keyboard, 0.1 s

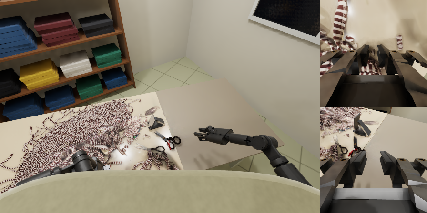R 226 767 424, -48 70 53, 74 1 67, 31. L -347 928 216, 2 100 1, 36 0 -93, 20. Base. Camera 943, -1 77 64, 100 2 0

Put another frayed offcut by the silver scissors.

L> x4
